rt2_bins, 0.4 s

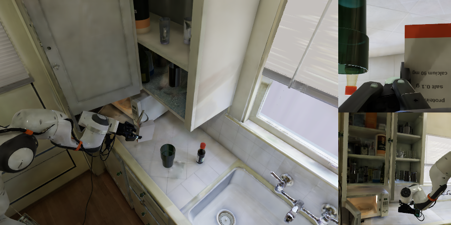R 700 -49 183, 57 -56 -60, 70 71 1, 42. Camera 107 -622 1098, 63 39 -68, 53 -85 0

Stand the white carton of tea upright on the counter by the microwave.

0 132 128 90 120 120 123 247
